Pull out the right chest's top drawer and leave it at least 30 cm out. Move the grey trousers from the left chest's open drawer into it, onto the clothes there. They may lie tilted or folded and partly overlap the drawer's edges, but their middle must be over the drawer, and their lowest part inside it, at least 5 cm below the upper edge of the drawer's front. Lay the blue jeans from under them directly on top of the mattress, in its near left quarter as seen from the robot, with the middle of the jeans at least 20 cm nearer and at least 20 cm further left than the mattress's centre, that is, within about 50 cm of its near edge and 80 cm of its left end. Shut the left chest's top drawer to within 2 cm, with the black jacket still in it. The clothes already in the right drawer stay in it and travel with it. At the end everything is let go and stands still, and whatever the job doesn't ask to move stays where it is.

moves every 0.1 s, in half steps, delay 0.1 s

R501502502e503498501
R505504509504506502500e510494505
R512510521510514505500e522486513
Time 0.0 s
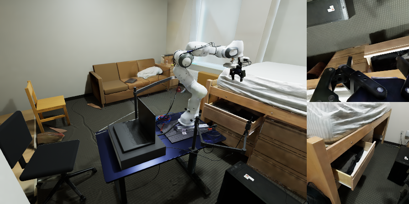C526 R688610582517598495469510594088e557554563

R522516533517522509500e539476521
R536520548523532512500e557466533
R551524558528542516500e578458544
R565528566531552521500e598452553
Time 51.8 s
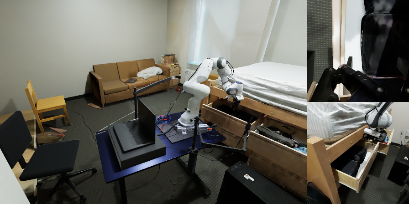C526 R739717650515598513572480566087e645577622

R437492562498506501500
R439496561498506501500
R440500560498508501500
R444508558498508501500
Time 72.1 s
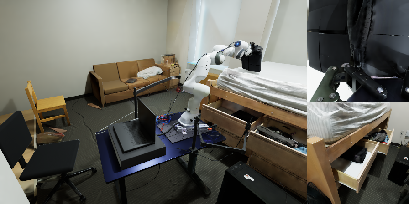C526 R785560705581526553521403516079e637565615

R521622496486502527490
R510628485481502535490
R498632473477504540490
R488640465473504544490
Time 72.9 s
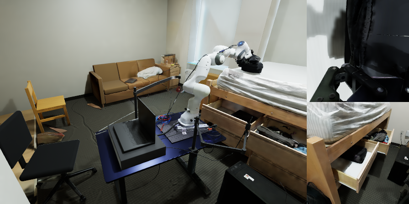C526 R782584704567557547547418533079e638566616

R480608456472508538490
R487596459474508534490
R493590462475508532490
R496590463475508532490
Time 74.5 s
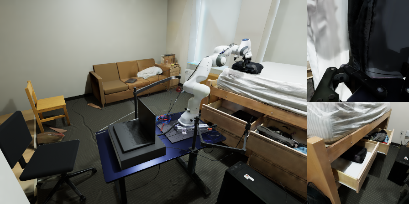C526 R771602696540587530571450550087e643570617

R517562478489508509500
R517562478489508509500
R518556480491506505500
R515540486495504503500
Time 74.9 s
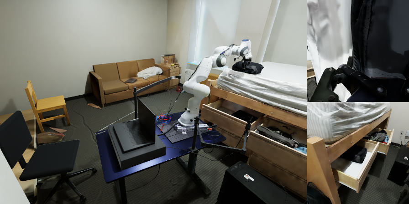C526 R772607694539588526573453550087e644572618

R508526493
R501520495
R500518496
R498518497
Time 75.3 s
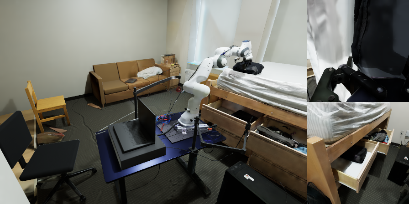C526 R774608694539588525574453549087e645573618

R498516497
R496514498
R496514498
R496514498
R496514498
R496514498
R496514498
R488484491500500500500
R479454485502500499500
R466428474504498495500
R452406466505496492500
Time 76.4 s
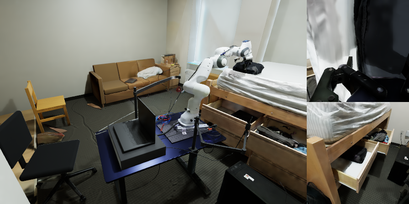C526 R774606693541588525573452549087e644571617

R429416452503488489500
R408436441501480486500
R392460437501472483500
R380488433497466483460
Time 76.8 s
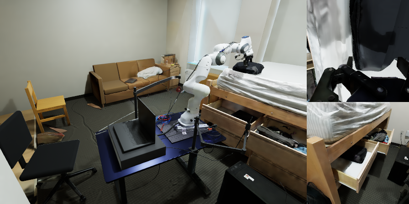C526 R771594688546585526568447551087e638564612

R369508427495462484460
R365530427491456485460
R364544433489452486460
R364556437486448485460
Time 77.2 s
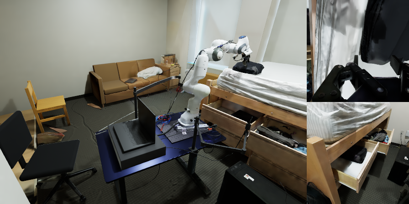C526 R760592680549582530555444563062e625552601

R369564442483446484460
R371566442483444484460
R374566443483444484460
R379562447485446483469
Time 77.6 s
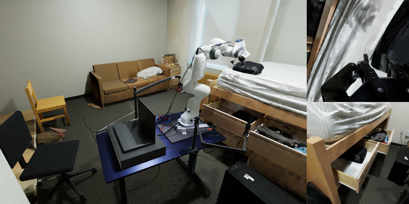C526 R748599673547582533534449579026e615546591

R388554451486452485478
R400546458489458486487
R410540463493464488500
R422534468494470490500
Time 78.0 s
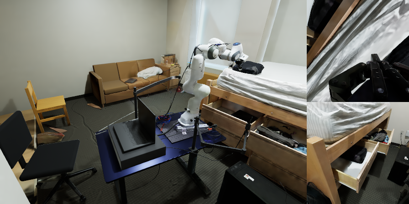C526 R738606668545582535514455588000e608544583

R431530471497474490500
R441526475498478492500
R447522478499480494500
R450520479499482494500
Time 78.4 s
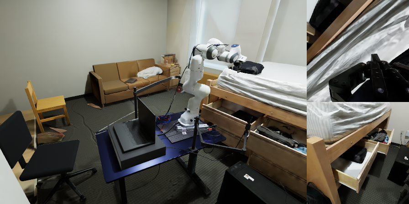C526 R732609665544582536504458591000e604544578

R453520480501482495500
R455518483501484495500
R457518484501486495500
R458516485502488496500
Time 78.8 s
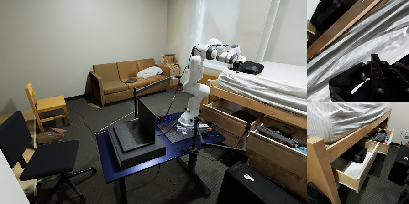C526 R730611664544582536499460592000e603543576

R462514488502488496500
R465510488505490497500
R467510492505492497500
R469510491505492497500
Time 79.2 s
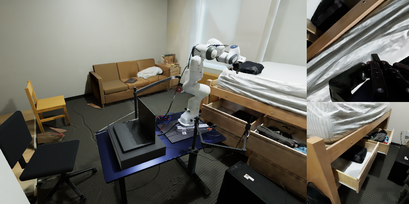C526 R729611663543582536497461592000e602543575

R467510492505492497500
R469512491504494500500
R473514491
R480514494
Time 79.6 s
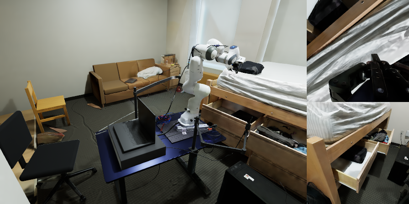C526 R727611663544581539494459591000e601544573

R489512497
R498508501
R504506502
R507502503
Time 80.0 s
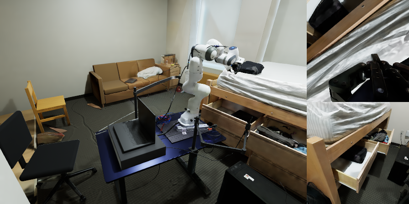C526 R724612662543581540493459591000e600544570

R507500503
R507500503
R507500503
R507500503
R507500503
R507500503
R507500503
R507498503
R505498501
R503498501
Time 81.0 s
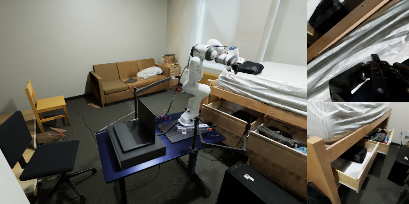C526 R725613662543581540493459591000e600544571

hold
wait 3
R499502498e500500500
R497510499499498503500e502500503
R494524501497496507500e504500507
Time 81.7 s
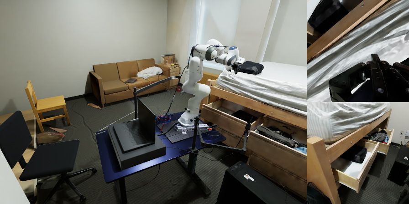C526 R725613662543581540494458591000e601544572

R489540502496494509500e508500514
R485556502494492513500e511500519
R478572502494490518500e515500524
R471586501495490522500e517500527
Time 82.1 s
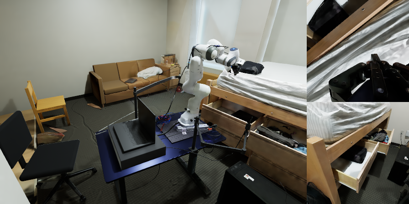C526 R724619664538583541493459591000e602544574

R464598503496488524500e519500531
R457608503495486526500e521502534
R451616504498484527500e523502538
R444622504500484531500e525504541
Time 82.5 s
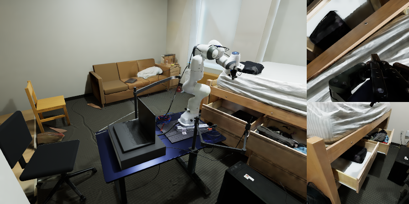C526 R721631665527587542493458591000e606544579

R439626504503484531500e529506543
R436628506505484532500e532508546
R431628509510484532500e535510547
R427628511511484530500e540514546
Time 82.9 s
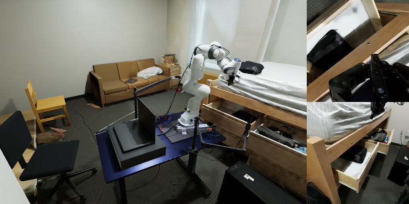C526 R712652667508588547493454588000e611545587

R425624511516484530500e542516547
R424622513519486528500e544518546
R425616515523490526500e546522545
R428612516525494522500e548524544
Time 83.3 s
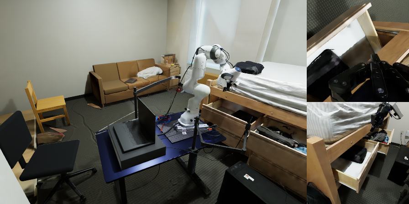C526 R703668670494584554494446584000e617547593

R432606515528496518500e549526543
R437602515528500516500e551530542
R446598514531504512500e552532539
R452594513530508507500e553536538
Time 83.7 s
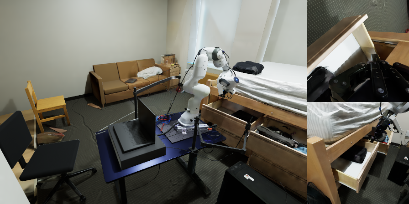C526 R693686674487573567500432574000e625553602

R460590508530512503500e554538535
R467586504528516500500e552540532
R476584498525520494500e552540527
R483582491521522492500e552542524
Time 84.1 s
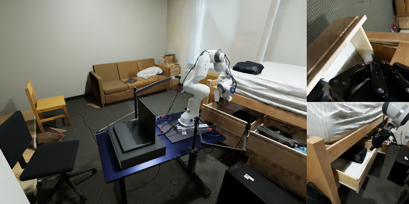C526 R690700676494562578505422562000e633559608

R489580486517524490500e550542521
R494578478513526487500e548542518
R497576472509526483500e547542516
R499574463506528482500e545542513
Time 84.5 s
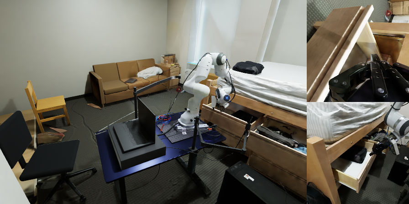C526 R691710675508557582506418556000e640565612

R500572458500528481500e541540510
R500570451499526482500e539540507
R498566447494524483500e537538503
R497560445492524484500e534534503
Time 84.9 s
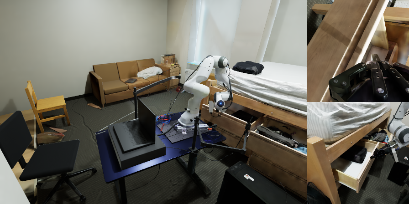C526 R694722669527555579505417556000e646572616

R495556445491522485500e531530500
R491548447489520486500e527528498
R489542451490518487500e523522495
R486534454489516490500e519518493
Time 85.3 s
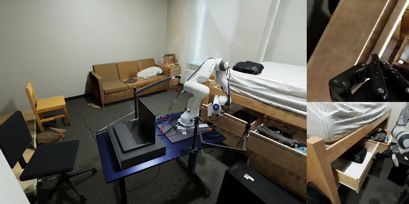C526 R696731662541556572504420560000e650578617

R485526460491512494500e516514492
R483518468492508495500e513508490
R482510478496506498500e508502490
R481502488e505498490
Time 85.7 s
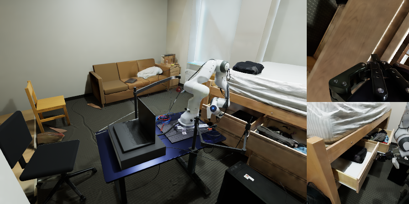C526 R697736656549558565504423564000e652581618

R480496494
R480494494
R481494495
R481494495
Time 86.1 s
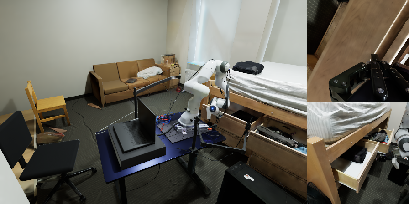C526 R697737656550558565504424564000e653582618

R481492495
R486492497
R493490497
R498490501
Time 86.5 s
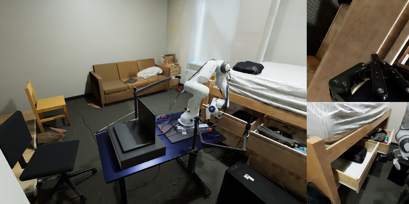C526 R695737655549558565505423564000e653581617

R501490502
R501492502
R498494501
R498498501
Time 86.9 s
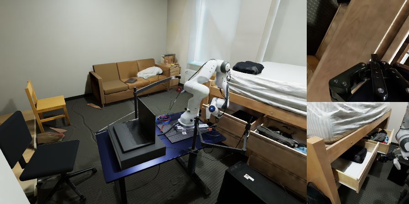C526 R695736655550557565505423564000e653580617

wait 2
R500504500
R498504501
R498504501
R498504501
R500504500
R500504500
R500504500
R500504500
R500504500
R500504500
hold
R519504516502500499500
R538502531505500497500
R547502539506500494500
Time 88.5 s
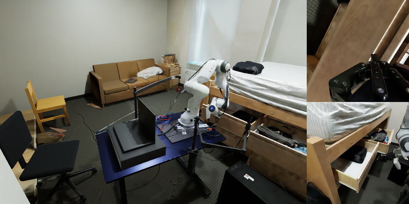C526 R696735655550557565505423563000e653580616

R547508539507500496500
R540514534507502496500e525528494
R534518529507502496500e529530490
R538518528509502495500
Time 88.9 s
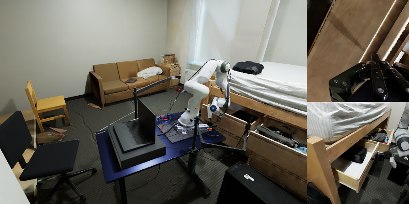C526 R701734661551553567502421561000e654581617

R549514531509504492500
R570510546513504487500
R586506560517506482500e544558487
R599506571522506478500e549568484
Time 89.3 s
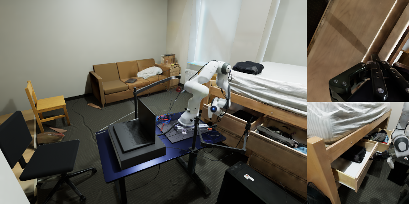C526 R705735664552551568501419559000e656584616

R606504574522508475500
R608504575524508474500
R607506573522510475500e549586484
R604506571522510475500e550588479
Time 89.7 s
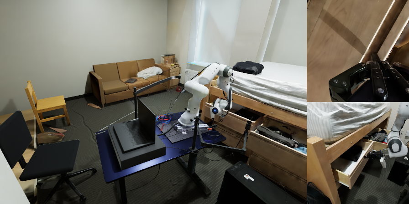C526 R717734674557540572494415552000e661592614

R603508566522512475500
R603508562522512475500
R601510563520512476500e544604476
R599512564520512476500e542610472
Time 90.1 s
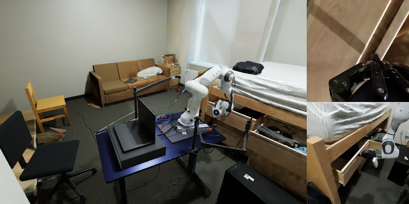C526 R730733684562528573486412545000e666601613

R598512562520512476500
R599512559522510475500
R597514560522508475500e525628480
R591514562520508479500e520626479
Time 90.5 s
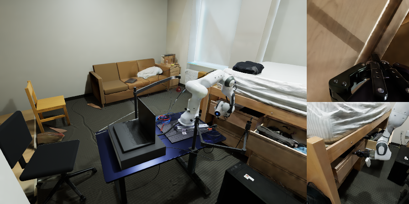C526 R743733694567514573478410538000e670614610

R589514558517508482500
R583518548512508488500
R574522544506504494500
R565522545e498590492
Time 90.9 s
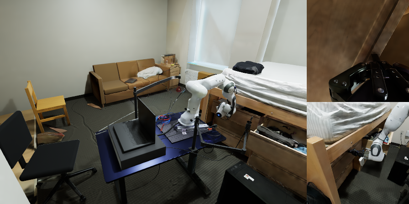C526 R755732701570505572473409533000e672625609

R560520548e495588496
R560520545
R565520538
R557522533
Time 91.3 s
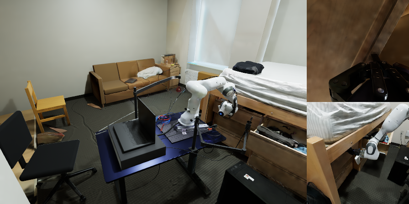C526 R762731708569505572473409533000e671632609

R547522535
R538522536
R532520537e470584523
R528520535e468584524
